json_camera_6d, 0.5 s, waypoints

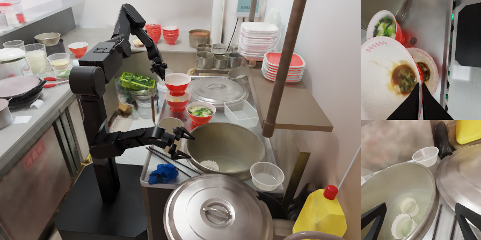R 47 125 1154, 94 33 10, -21 77 -60, 99. L -106 -256 1596, 35 93 7, -91 32 24, 4. Camera 903, 0 -83 -56
{"right": {"position": [0.047, 0.125, 1.154], "rotation": [0.275, -0.540, -0.795, -0.209, 0.774, -0.598], "gripper": 0.099}, "left": {"position": [-0.106, -0.256, 1.596], "rotation": [-0.204, 0.147, -0.968, -0.915, 0.323, 0.242], "gripper": 0.004}}

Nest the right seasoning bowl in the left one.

{"right": {"position": [0.047, 0.125, 1.154], "rotation": [0.275, -0.540, -0.795, -0.209, 0.774, -0.598], "gripper": 0.099}, "left": {"position": [-0.111, -0.193, 1.634], "rotation": [-0.198, 0.129, -0.972, -0.922, 0.312, 0.229], "gripper": 0.000}}
